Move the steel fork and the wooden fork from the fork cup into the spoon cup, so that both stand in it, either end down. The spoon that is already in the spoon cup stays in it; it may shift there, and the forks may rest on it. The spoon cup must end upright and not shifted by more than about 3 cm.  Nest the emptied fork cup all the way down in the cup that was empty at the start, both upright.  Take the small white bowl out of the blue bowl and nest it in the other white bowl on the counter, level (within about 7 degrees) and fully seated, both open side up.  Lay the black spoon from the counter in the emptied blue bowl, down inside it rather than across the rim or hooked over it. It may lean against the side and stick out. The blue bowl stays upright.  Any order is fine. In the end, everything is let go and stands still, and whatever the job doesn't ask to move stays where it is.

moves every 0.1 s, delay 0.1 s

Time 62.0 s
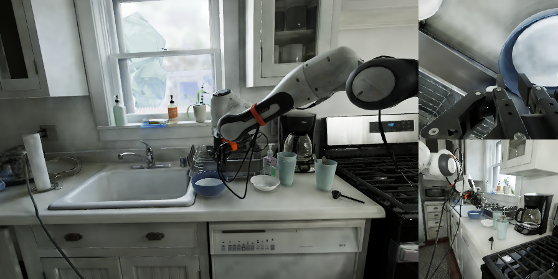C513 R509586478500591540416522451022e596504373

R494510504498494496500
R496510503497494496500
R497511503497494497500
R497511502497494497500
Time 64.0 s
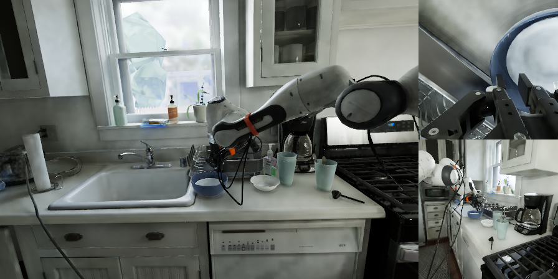C513 R505592480501592539423525441022e593515376

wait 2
R501508500499500499500
R501518501498501499500
R500525503
R498530505498501499500
R497524505
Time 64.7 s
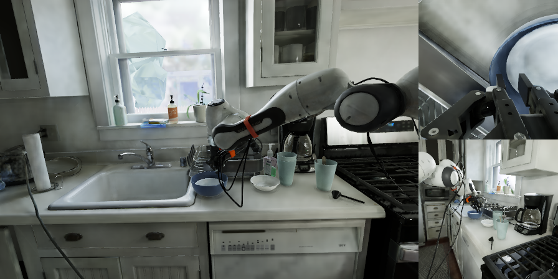C513 R506596480502593537423526441022e592517376

R497521506
R496518506
R496515505
R496513504
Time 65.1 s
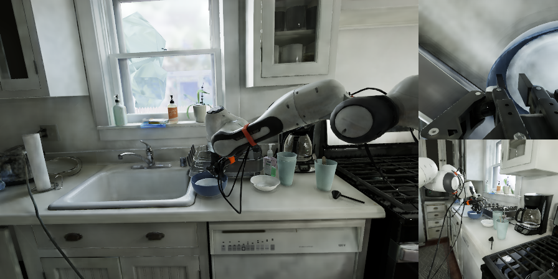C513 R506602481504593537423526441022e591524377

R497512503
R497510502
R497509501498499503500
R496509501497499504500
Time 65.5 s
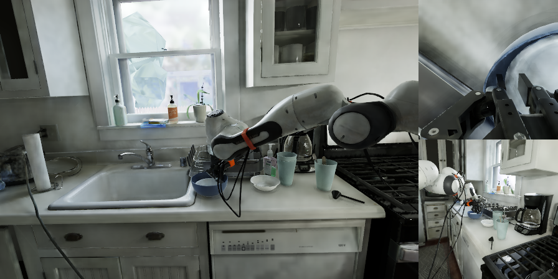C513 R506606482503593536423526441022e591527378

R495509500494500509500
R494508500491500513500
R494507501491499515500
R495506502491499514500
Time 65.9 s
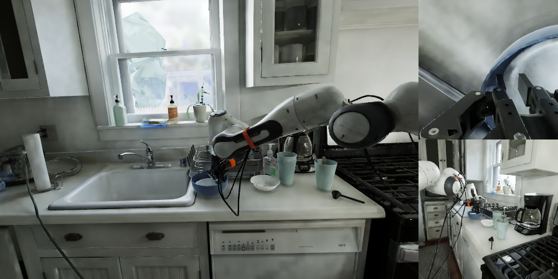C513 R505608481498595531422517440022e593528379

R496505500494499510500
R497504499497500507500
R496504498499500504500
R496504497500499503500
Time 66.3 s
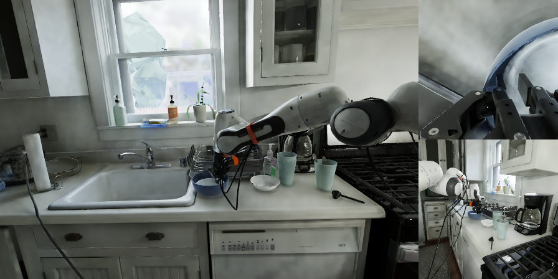C513 R505608482490596525421507439022e595527381

R497503498
R497503498
R498502498
R501501498
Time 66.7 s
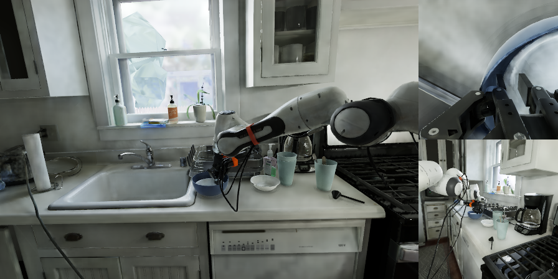C513 R504609482487596525421506439022e596527382

R502500498
R502500498
R501500498
hold
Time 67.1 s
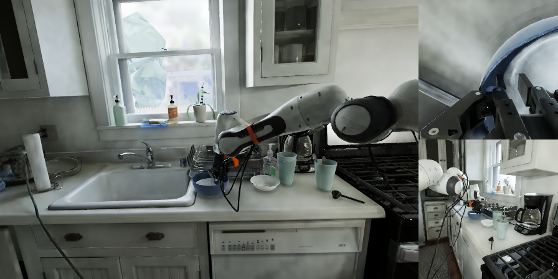C513 R504609481487596525421505439022e596526382

hold
hold
hold
R500500500500501500478
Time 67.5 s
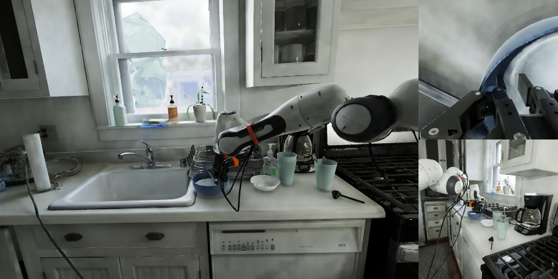C513 R504609481487596524421505439022e596525382

R500500500500501500478
R500500500500501500481
R500500500500500500485
R501500500500500499485
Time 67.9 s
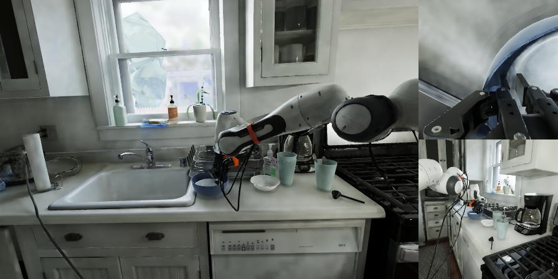C513 R504609481487596524421505439015e596525382

R501500500500500499485
R500497500499500501490
R500494500498500503490
R500486500494500507490
R500477500491500511490
R500467499488499516490
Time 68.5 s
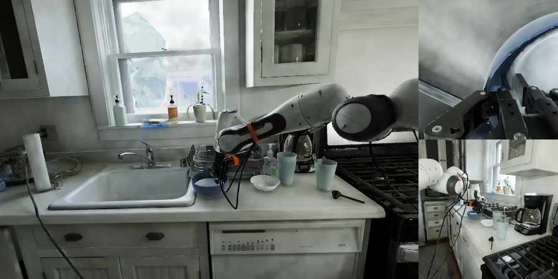C513 R504607481482596521420498440012e598524383

R500458499485499519488
R503445497485500521490
R507435496484501521493
R523439491487507519495
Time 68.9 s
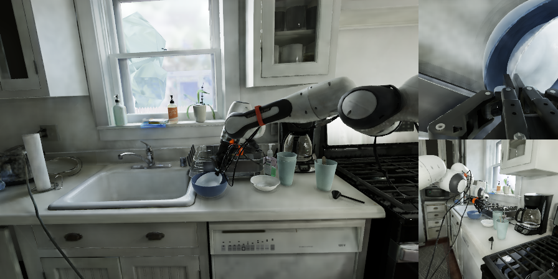C513 R504594482462592508422473443003e606517386

R537447487490513516500
R547462483494517512500
R553475479496519509500
R549490473496517504497
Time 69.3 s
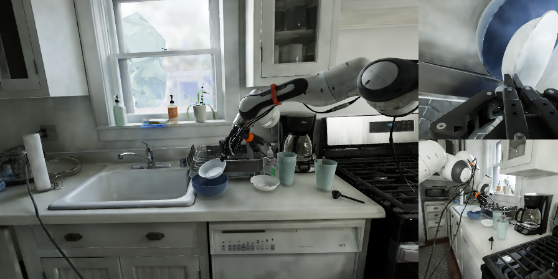C513 R513580484448585508421456457003e618503386

R549500468496518503497
R548499473498519503497
R543494480500518503497
R546490483501519503497
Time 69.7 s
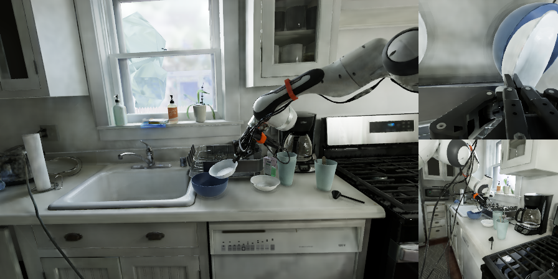C513 R525583477447584511417452471003e627490382

R546489485501521504497
R540488487501519504497
R541490487501520504497
R542490489501521504497
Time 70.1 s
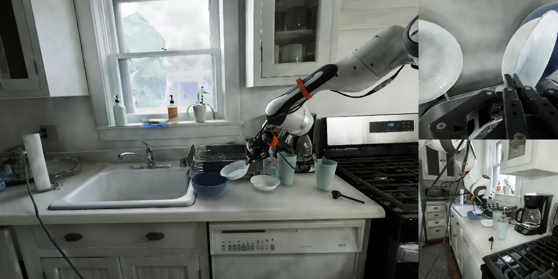C513 R538584473448583521414450487003e633481376

R535489491502518504497
R536492492502519504497
R535493494502520505497
R528492496501518505497
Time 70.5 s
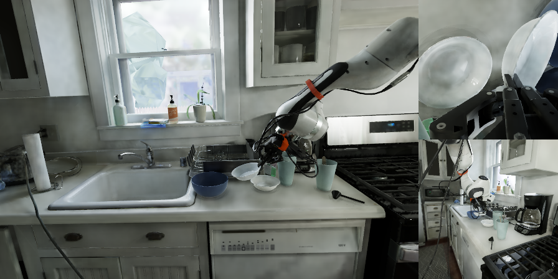C513 R551586470451582530415448503003e637476371

R525494498501517505497
R520494501502516505497
R515494503502515505497
R511494504502513505497
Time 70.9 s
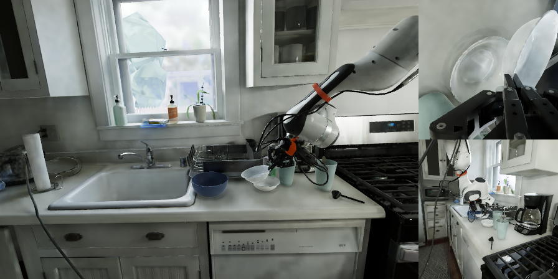C513 R562590468455581538418446518003e639474369

R503490506502509504497
R499490508502507504497
R496490510502507504497
R495491511502507504497
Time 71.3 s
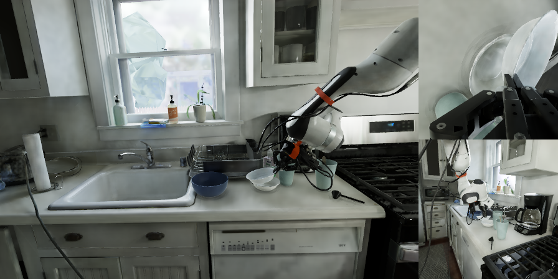C513 R567592467458581541420445526003e640474369

R495493512503507504497
R495494512503506504497
R494496513503506504497
R492495513502505505497
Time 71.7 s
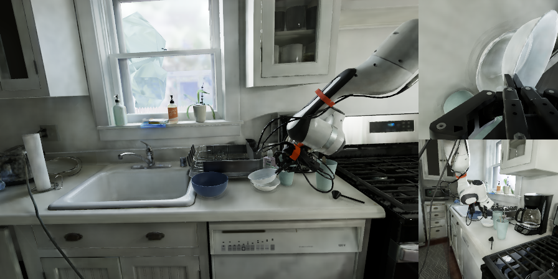C513 R569594467460580544422445529003e640474369

R490493513502504505497
R488490513502503504497
R487488512502502504497
R487487512503502504497
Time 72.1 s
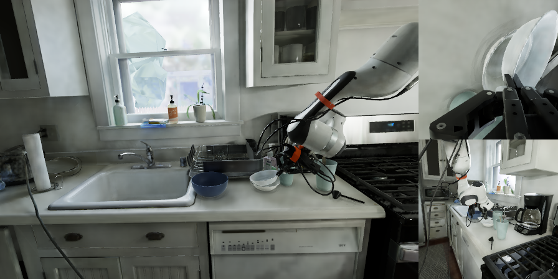C513 R570595467460580544423445531003e640475370

R486487512503502504497
R487488512502501504497
R491492510501501503497
R495497508
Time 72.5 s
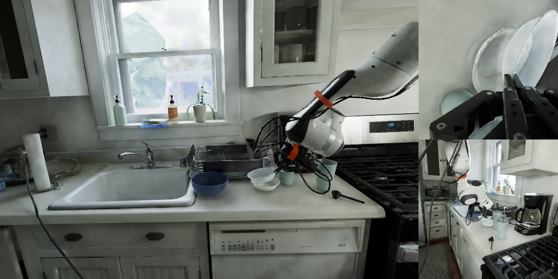C513 R567592469459578547425442531003e640475370

R499500505
R500502501
hold
hold
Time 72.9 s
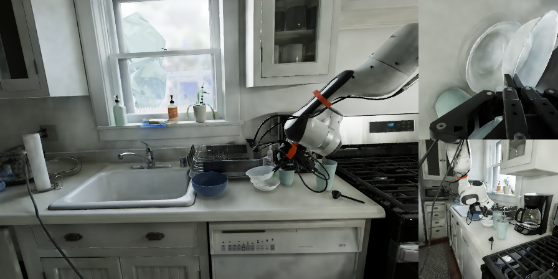C513 R567592471458578547426441532003e640476371

hold
hold
hold
hold
